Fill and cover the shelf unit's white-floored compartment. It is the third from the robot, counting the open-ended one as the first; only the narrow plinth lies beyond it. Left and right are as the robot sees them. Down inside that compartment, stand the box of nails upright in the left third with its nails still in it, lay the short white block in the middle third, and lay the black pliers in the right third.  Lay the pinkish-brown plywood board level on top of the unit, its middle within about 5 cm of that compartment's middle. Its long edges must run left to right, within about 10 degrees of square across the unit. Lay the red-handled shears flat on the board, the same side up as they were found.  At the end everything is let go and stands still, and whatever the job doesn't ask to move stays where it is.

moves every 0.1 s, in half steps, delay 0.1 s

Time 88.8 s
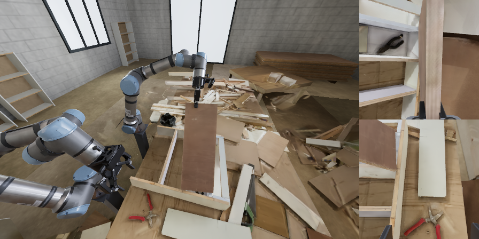C540 R448631309547588492482501402087 L524608408488572431495431428015

L526568580477506502490
L531578584475508503490
L535584587475508503490
L541592587474510503490
L543596586474510503490
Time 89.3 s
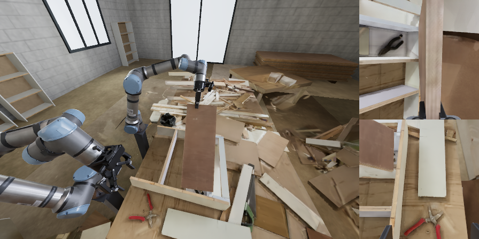C540 R448631309547588492482501402087 L529619420485563424493423437015

L544600584474510503490
L544602579474510505490
L547606574474510505490
L548608572474508505490
L548610565474508505490
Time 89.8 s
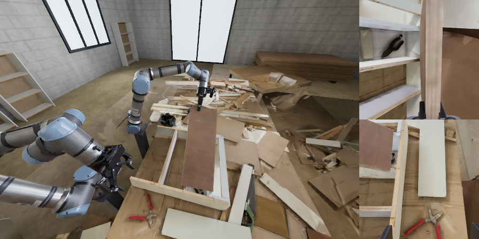C540 R448631309547588492482501402087 L535634432479552417491415448015

L548612561475508507490
L547616557475508507490
L547618553473510508490
L543620548473508508490
L540622545471508509490
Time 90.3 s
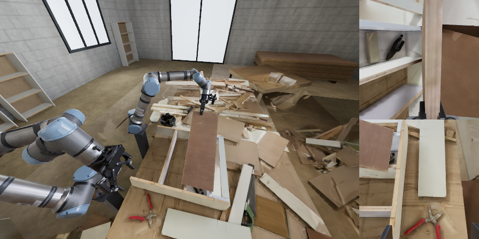C540 R448631309547588492482501402087 L543651440474540412492408460015

L530626540469504509490
L523628538469502509490
L515630535469500509490
L512632532469500509490
L508630527469500509490
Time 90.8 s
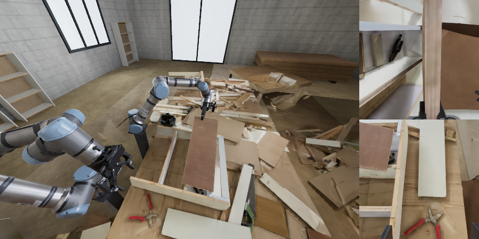C540 R448631309547588492482501402087 L547670446471525408495403475015

L505626524471500509490
L502606516476500509490
L500590513479500508490
L501572508483500506490
L500562506485500506490
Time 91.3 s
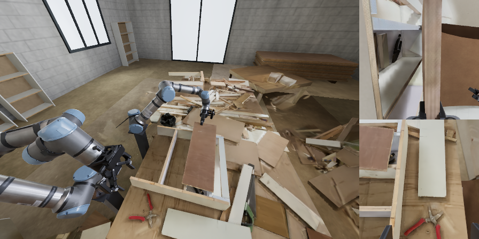C540 R448631309547588492482501402087 L547686449470512405499401488015

L502554506487500505490
L502550506489500504490
L501546504489500504490
L501544504491500503490
L501542504491500503490
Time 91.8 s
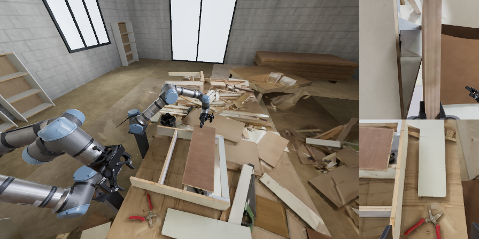C540 R448631309547588492482501402087 L547694450470505405501400494015

L499540503491500503490
L499530503493500503518
L499520503495500504518
L501512502497500503518
L501506502499500503518
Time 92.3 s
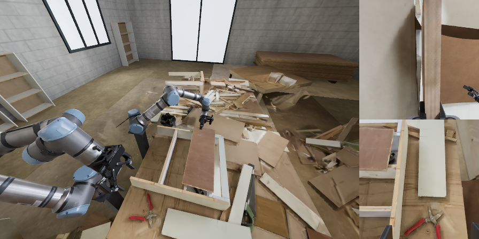C540 R448631309547588492482501402087 L547698450470501405502400498020

L501504502500500500512
hold
hold
L504502522
L510502543
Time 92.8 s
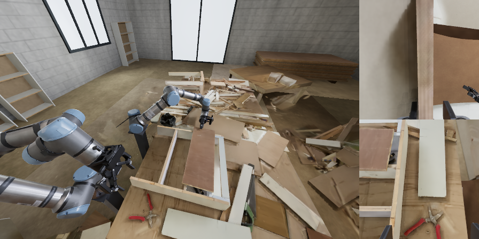C540 R448631309547588492482501402087 L548699450470501405502400498032

L513500559
L514498567
L515500552500500500468
L513502536500500500468
L513504519500500500468
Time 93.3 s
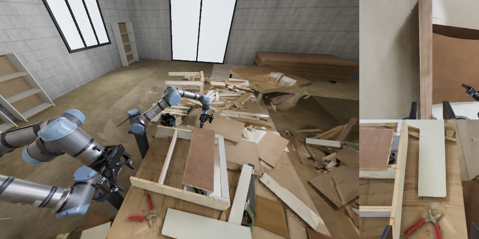C540 R448631309547588492482501402087 L550699458470501405502400498032

L512506508
L510504503500500500480
L504504500500500500494
L502502493
L497500486
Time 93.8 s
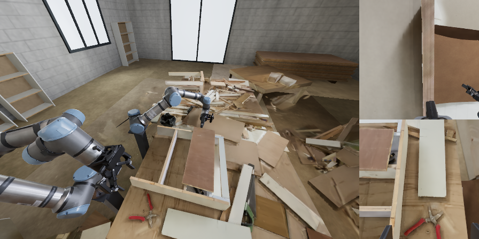C540 R448631309547588492482501402087 L551700459470501405502400498000

L495498481
L493498475
L491494471
L493492470
L493492470
